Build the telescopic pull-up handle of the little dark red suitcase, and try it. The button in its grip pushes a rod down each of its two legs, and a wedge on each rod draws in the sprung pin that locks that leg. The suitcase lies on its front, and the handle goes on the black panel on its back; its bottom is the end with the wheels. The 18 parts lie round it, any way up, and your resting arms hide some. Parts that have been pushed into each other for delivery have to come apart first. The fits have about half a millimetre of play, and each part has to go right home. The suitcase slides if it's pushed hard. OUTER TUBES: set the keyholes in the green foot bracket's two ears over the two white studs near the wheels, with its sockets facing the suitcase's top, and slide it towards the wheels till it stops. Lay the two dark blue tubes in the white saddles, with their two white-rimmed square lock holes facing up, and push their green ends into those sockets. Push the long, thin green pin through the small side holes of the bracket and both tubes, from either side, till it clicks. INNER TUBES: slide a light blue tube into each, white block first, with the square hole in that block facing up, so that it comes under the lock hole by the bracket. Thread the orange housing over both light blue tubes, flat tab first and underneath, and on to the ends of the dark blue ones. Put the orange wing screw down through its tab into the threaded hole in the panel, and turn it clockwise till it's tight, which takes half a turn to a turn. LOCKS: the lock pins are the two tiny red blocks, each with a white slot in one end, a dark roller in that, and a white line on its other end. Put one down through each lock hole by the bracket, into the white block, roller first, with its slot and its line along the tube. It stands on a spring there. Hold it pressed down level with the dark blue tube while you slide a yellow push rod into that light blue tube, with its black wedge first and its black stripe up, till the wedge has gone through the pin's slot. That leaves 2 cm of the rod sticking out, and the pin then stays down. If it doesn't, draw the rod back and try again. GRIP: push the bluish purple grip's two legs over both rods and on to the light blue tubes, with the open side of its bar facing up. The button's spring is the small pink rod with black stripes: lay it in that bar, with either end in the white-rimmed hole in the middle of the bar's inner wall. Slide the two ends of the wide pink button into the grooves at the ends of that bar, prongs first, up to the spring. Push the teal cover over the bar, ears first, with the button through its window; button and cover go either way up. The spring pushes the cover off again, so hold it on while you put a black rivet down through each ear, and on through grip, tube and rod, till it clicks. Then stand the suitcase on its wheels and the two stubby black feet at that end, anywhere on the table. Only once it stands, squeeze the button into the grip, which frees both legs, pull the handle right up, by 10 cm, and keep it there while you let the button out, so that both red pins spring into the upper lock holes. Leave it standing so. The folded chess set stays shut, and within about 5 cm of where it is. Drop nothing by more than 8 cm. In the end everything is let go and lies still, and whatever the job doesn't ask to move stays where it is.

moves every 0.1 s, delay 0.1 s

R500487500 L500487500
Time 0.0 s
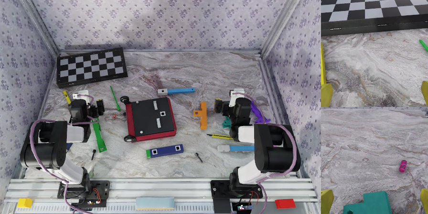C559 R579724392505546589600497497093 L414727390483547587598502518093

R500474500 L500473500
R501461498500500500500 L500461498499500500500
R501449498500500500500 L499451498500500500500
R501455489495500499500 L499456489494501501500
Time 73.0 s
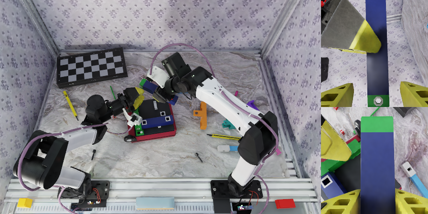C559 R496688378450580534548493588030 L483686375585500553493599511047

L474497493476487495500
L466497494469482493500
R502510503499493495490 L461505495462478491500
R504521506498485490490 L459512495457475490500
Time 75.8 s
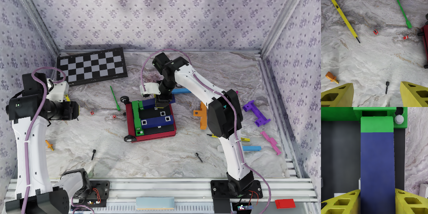C559 R494716382463593494483499598030 L415681352500589546600498503047

R502498500 L497495501
R502498501 L498498500
R501498500
R501498500
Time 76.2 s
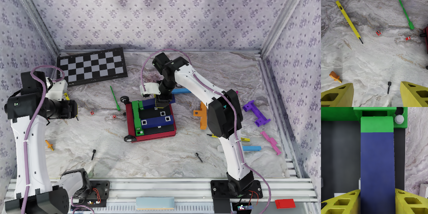C559 R494716382464593494483499598030 L414679352498589546600500504047

R501499501
R501499500
R501499500
R500499500
R498499499
R496499499500500501490
R495500498
R493500498
R491500497
R490500497
R490500498
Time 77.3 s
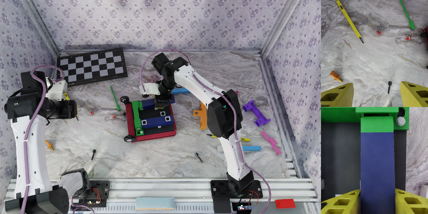C559 R494716382464593494482499598030 L414679352498589546600500504047

R492500500
R492500500
R492500500
R492500500
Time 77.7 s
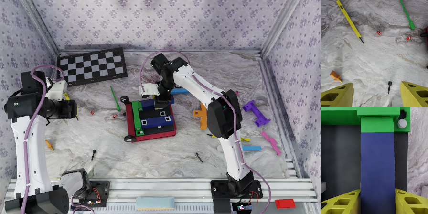C559 R493716381464593494483500598030 L414679352498589546600500504047

R492500501
R492500500
R493500501
R494500501
R495500500
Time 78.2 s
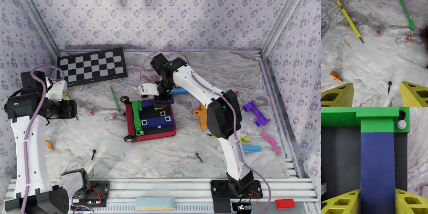C559 R493716381464593494484500599030 L414679352498589546600500504047

R496502500
R497502500
R498502500
R498502500
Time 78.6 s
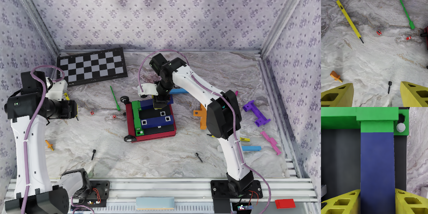C559 R492716381464593495483499599030 L414679352498589546600500504047

hold
hold
hold
hold
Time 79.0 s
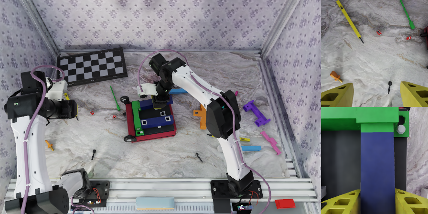C559 R492716381464593495483499599030 L414679352498589546600500504047

hold
R501502501499500502490
R502503502499500504490
R502504502498500505490
R501504501498500507490
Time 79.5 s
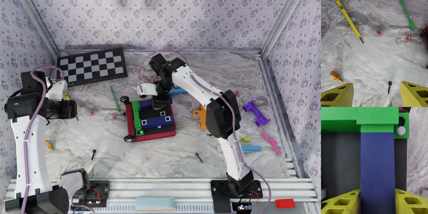C559 R491716381462592494483500599030 L414679352498589546600500504047

R502504501499500507490
R502504501499501507490
R502503501500502506490
R502503501501502505490
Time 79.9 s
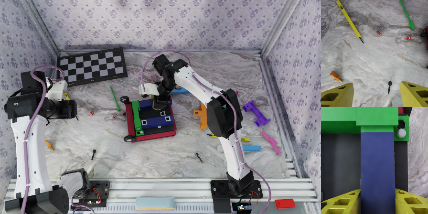C559 R491718381455589490482502598030 L414679352498589546600500504047

R497502500501501504490
R493500498
R490499497
R486498496502500502490
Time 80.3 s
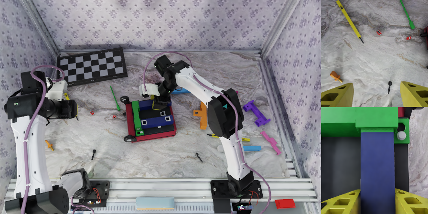C559 R490718381452587489482502598030 L414679352498589546600500504047

R488498497
R491498497
R493498498
R495498498
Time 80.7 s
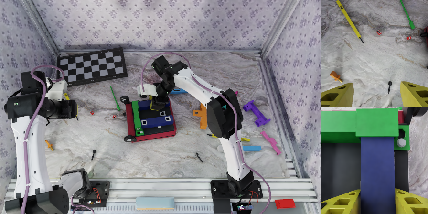C559 R488718381451587490482501598030 L414679352498589546600500504047

R495498498
R495498498
R496498498
R496498498
R496499498
R496498499
R496498499
